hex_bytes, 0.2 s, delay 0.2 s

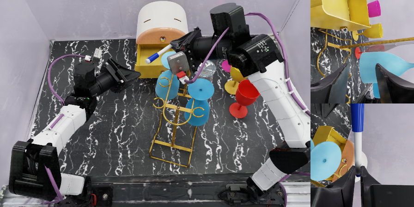R 36 535 502, -84 44 32, -30 -86 40, 9. L -96 723 538, 67 24 70, 42 -91 -9, 44. Camera 951, -3 86 51, 100 3 0

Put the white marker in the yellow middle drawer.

83A8348B680A82F768FFF8618C67237E77B48E6832
